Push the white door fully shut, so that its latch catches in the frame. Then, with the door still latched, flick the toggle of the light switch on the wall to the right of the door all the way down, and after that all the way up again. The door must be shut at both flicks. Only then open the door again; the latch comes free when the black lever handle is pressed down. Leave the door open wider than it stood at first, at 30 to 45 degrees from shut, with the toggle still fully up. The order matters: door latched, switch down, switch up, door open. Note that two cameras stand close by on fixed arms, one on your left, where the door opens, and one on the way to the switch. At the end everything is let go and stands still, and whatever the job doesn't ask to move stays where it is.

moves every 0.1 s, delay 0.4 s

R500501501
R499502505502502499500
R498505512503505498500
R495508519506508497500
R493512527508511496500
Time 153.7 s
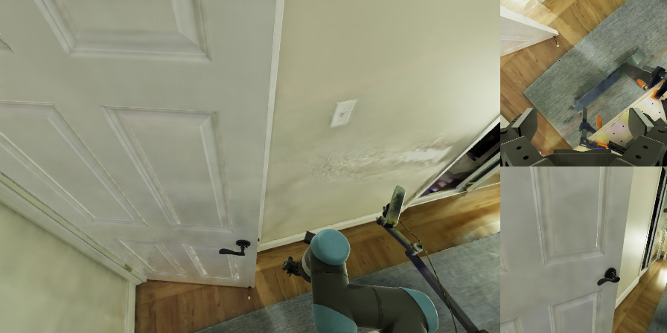C552 R544700295499600501592502461085

R489515533511515496500
R485517539513518496500
R481519543516521496500
R476520546519523498500
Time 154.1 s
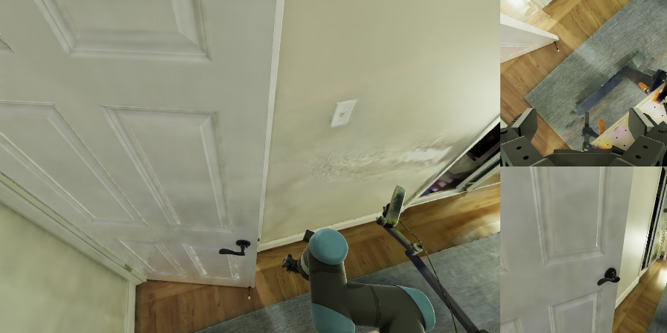C552 R543701298501600505590501457085

R470520548521525500500
R465520547523527502500
R460519545525528505500
R455518541526529508500
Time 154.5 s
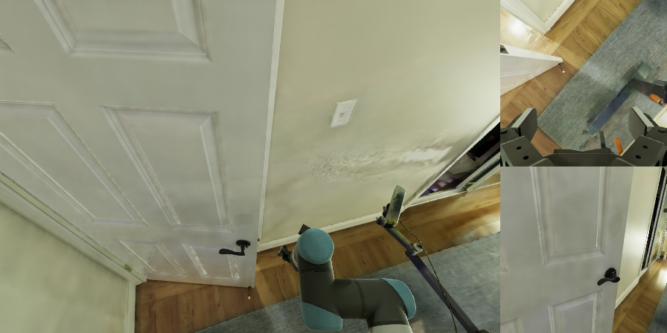C552 R540705308506599516583504444085

R452517536527529511500
R449515531527529515500
R448513524527528517500
R447511518527527520500
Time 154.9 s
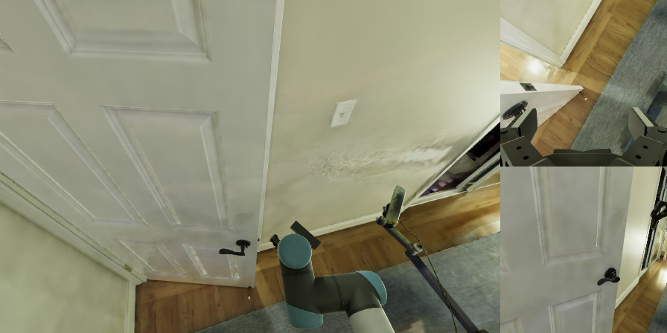C552 R530709321510593536565521427085

R449509512525525522500
R451507506524523523500
R454506501521521524500
R459505497519518523500
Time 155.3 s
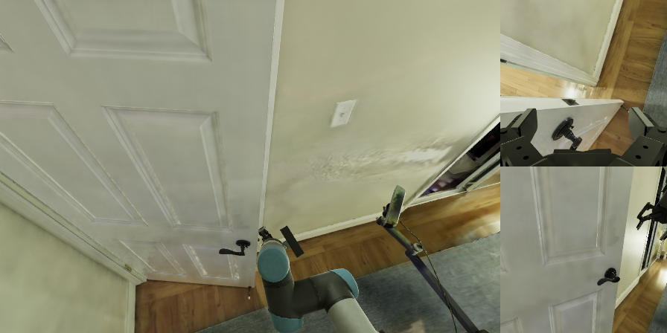C552 R519712328510585552546543422085

R464504494516516522500
R470504493514513519500
R476503493511510516500
R483503494507507511500
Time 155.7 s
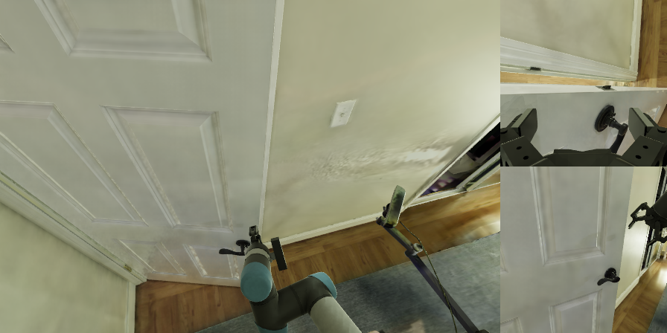C552 R508713330506574567521565427085

R489503495504504507500
R494503496502502504500
R497504497
R499504498
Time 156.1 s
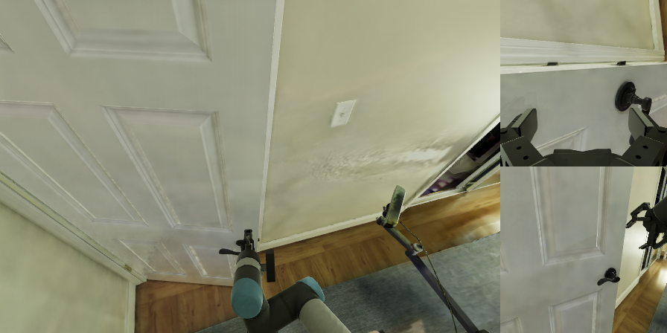C552 R501713329502566575503575434085

R500504498
R500503498
R500502499
hold
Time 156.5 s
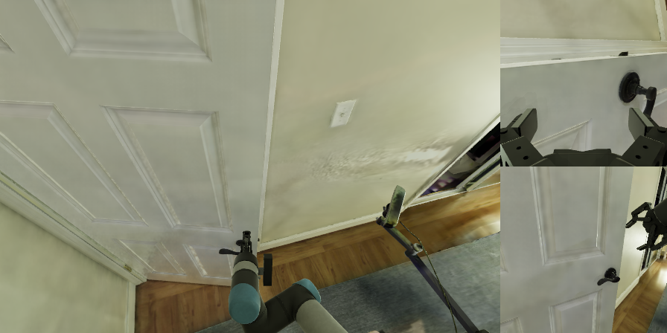C552 R499713328501565576499576435085

hold
hold
hold
R501501506500500500460
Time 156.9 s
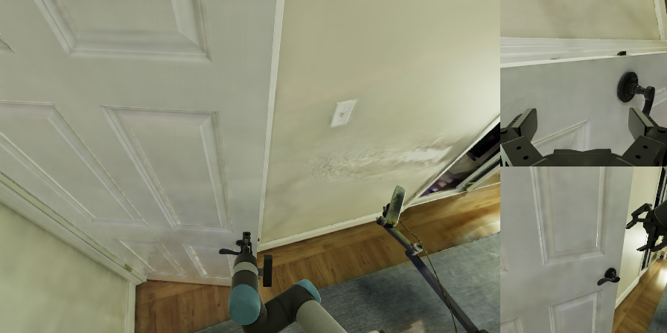C552 R499713328501565576499576435085

R502501512500500500460
R503502518500501500460
R503501522
R503501524500501500464
R503501525500500500479
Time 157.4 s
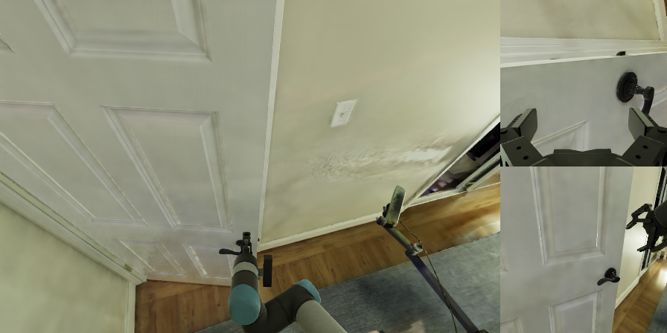C552 R499714328501565576499576435085

R503501526500500500494
R503501525501500500495
R503500526
R502500526502500500500
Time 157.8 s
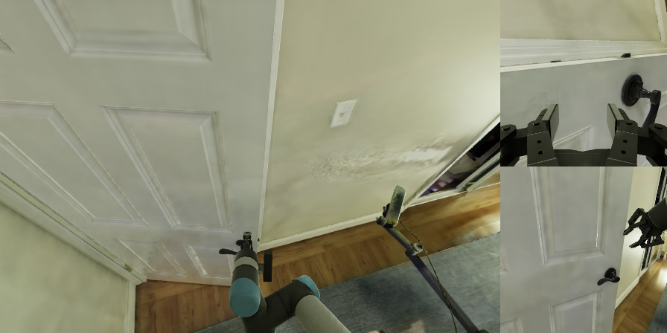C552 R500715333502565576499576435045

R502499526503499500500
R502499527503499501500
R502499527503499501500
R502499527503499501500
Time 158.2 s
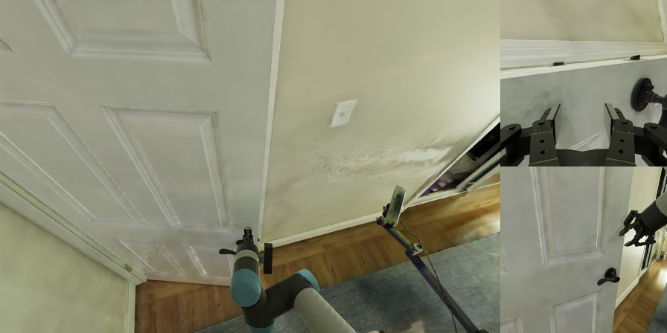C552 R500715338502565576499576435040

R501498527504499500500
R501498526504499500500
R501498526504499500500
R501498526504499500500
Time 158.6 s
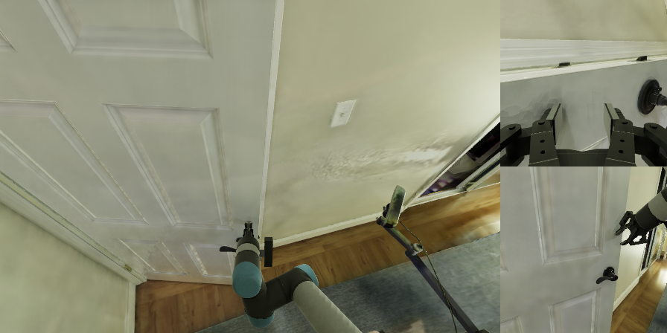C552 R501716344501564577499577436040

R501498527503499500500
R500498527503499500500
R500499527503499500500
R500499527504499500500
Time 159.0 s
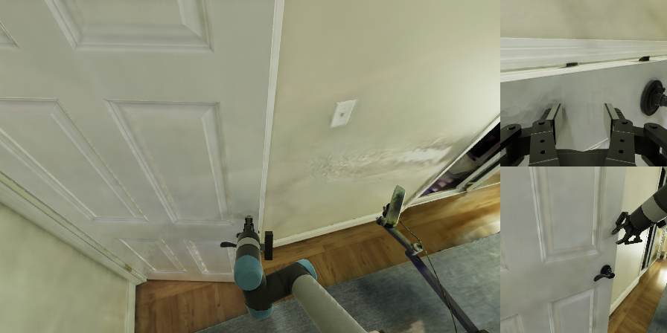C552 R501716350501562579500579438040

R500499527504499501500
R500499526504499501500
R500498526504499501500
R500498526503499500500
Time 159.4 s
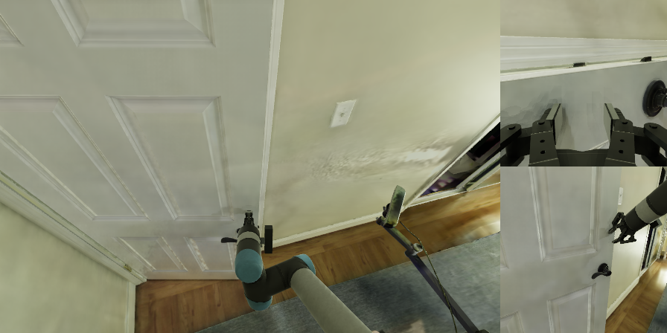C552 R501716356500560580501580440040

R499498527503499500500
R499498527503499500500
R499498527504499500500
R499498527504499500500
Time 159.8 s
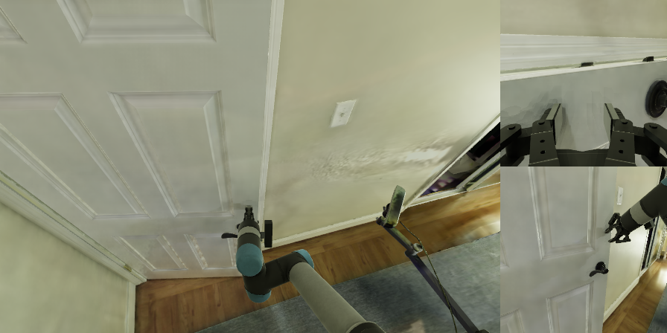C552 R501716362499557582501582443040

R499499527504499500500
R499499526504499500500
R499499526503499500500
R498499526503499501500
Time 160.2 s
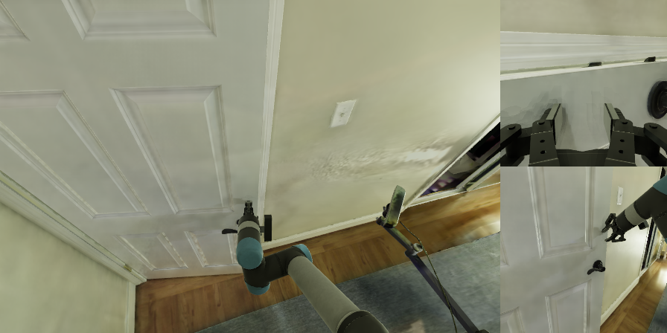C552 R500716368499556583501583444040

R498498526503499501500
R498498527504499501500
R498498527504499500500
R497498527504499500500
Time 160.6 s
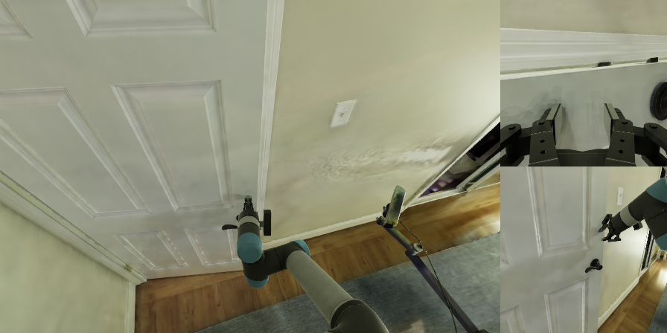C552 R500716373498554584502584446040

R497499527504499500500
R497499526503499500500
R497499525503499500500
R497499525503499500500
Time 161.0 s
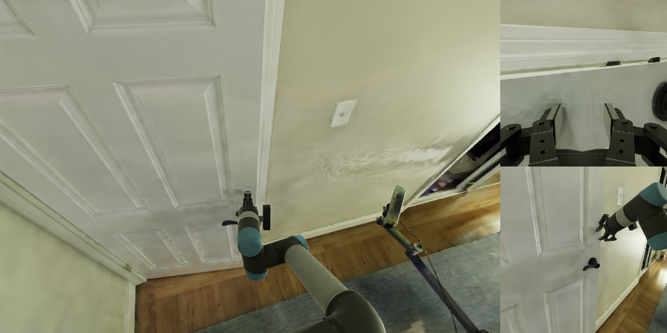C552 R499717379497551586502586449040

R497499526504499500500
R497498526504499501500
R497498527504499501500
R496498527504499501500
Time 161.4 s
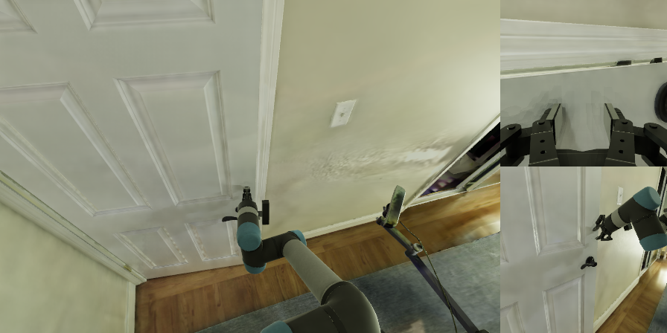C552 R498717385496549587503587451040

R496499526504499500500
R496499525503499500500
R497499524503499500500
R497499522
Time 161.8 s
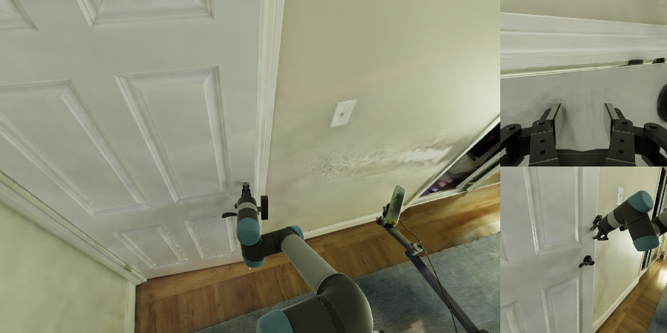C552 R497717391495547588503588453040

R497499521
R497499519502499500500
R498499517
R498499516502499500500
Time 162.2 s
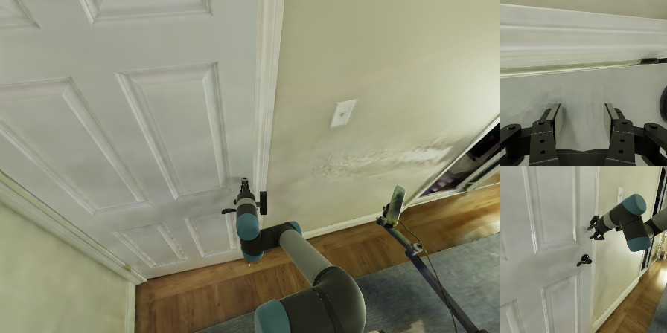C552 R496717396495545589503589455040

R498499514
R498498513
R499498512
R499498511502500500500
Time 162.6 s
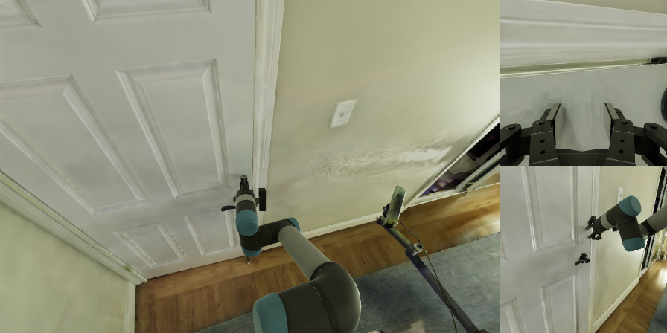C552 R495717400494544590503590456040

R499499510
R500499509
R500499509
R500499508
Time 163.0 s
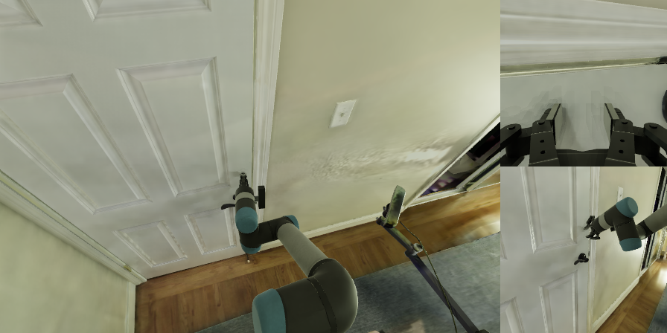C552 R494717403494543590503590457040

R500499507
R500499507
R501499506
R501499506501500500500
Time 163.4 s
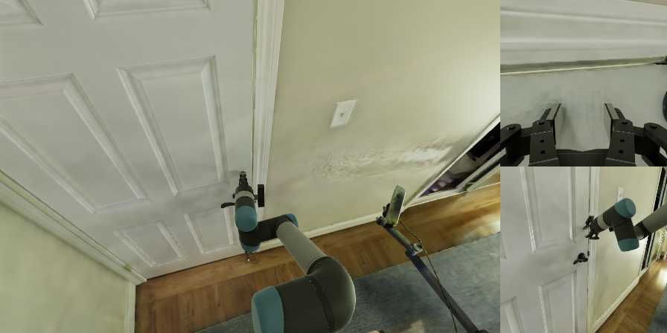C552 R494717405493542590503591458040

R501499506
R500500506
R500500506
R500500506
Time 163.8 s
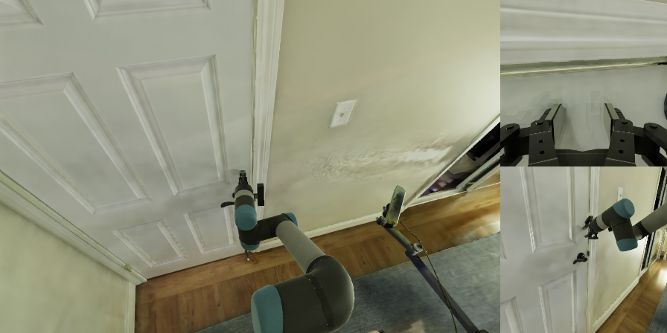C552 R493717406494542591503591458040

R500500506
R500500506
R500500506501499500500
R500499505
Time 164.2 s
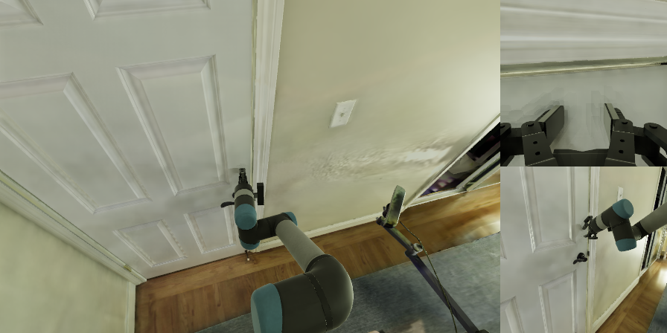C552 R493717407494541591503591459040

R501499504
R501499503
R501499502
R501499502
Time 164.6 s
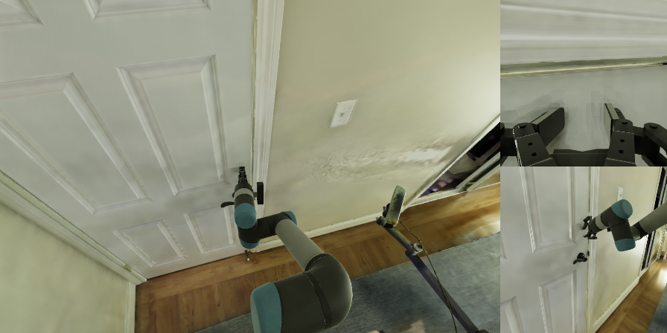C552 R493717408493541591503591459040

R501499502
R501499501
hold
hold
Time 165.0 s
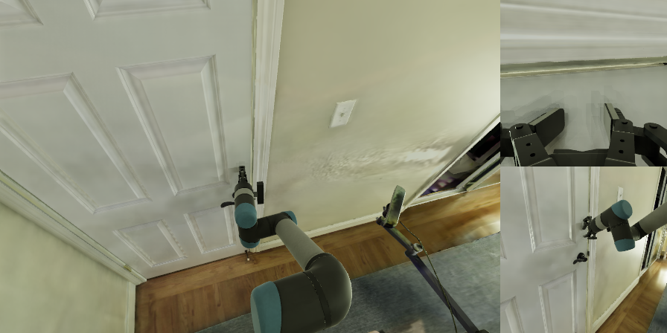C552 R493717408493541591504591459040

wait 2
R506492490501502500500
R512484481503504500500
R528471473505508499500
R542460468507510499500
R556451474508512498500
R566447481509513498500
R572445491510514498500
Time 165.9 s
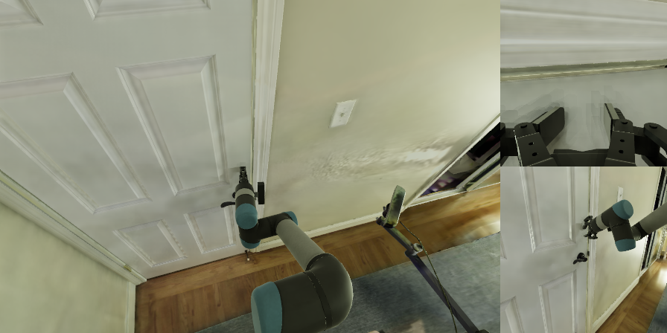C552 R496714406496539592503592461040

R574444500510514498500
R557456502508511499500
R557456507508511499500
R558455510508511499500
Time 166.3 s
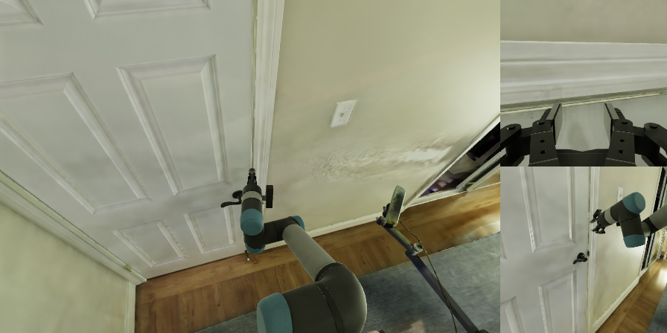C552 R511703401506532594501595468040

R564451515509512498500
R569446518509513498500
R572443520510513498500
R555455515508510498500
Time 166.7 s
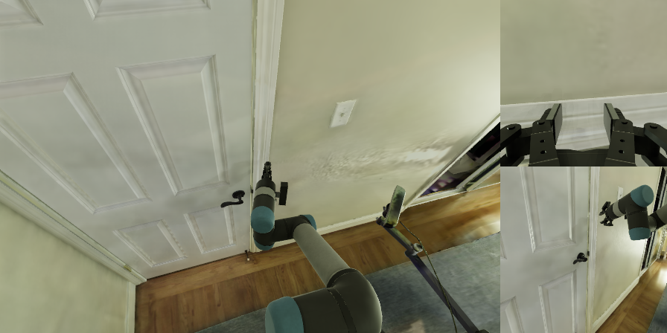C552 R523694402514527595499596473040

R556454516508510498500
R557454516508511498500
R563449518509512498500
R568446519509513498500
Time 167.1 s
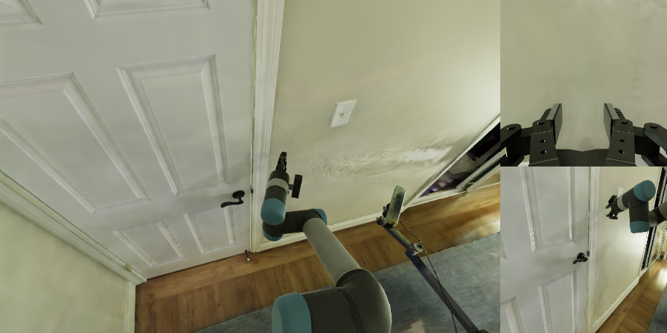C552 R540682407525519595498598480040

R571446520509513498500
R573446520509514498500
R574447519509514498500
R564455516508512498500
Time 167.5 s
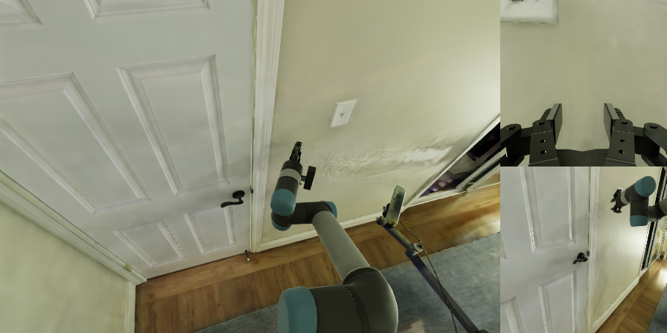C552 R554671411533512593498599488040

R554462512507510498500
R537475508505507499500
R523485505503504499500
R512493503
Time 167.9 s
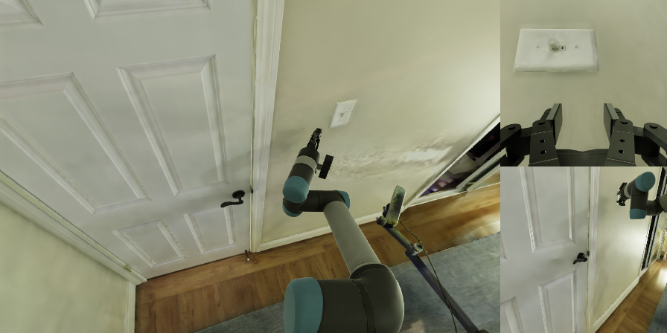C552 R573657416545503589499600496040

R506497501
R502499501
R501500500
hold
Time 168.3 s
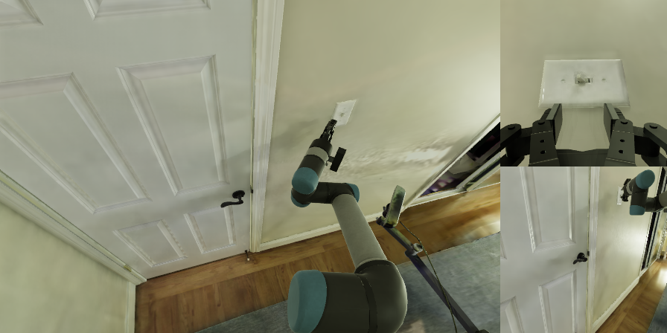C552 R580652418549500587500600500040

hold
hold
R504501504
R508502508
